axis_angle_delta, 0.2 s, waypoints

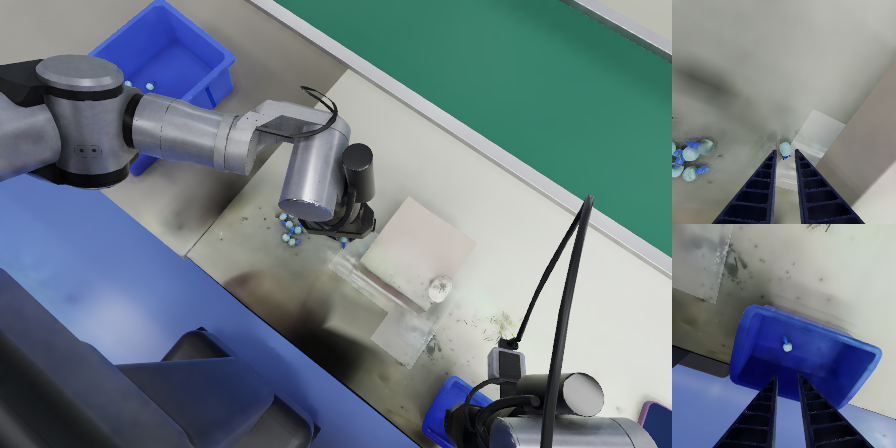R 234 -391 81, 0 0 -100, 42 -91 0, 22. L 363 -55 21, 8 -13 -99, 49 -86 15, 20. Camera 196 -163 772, 23 17 -96, 61 -79 0

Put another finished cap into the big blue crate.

right position: 0.0 0.0 0.0; gripper: 2.3
left position: -0.1 -0.1 -0.3; rotation: -0.22 0.67 -0.71 0.2; gripper: 1.9
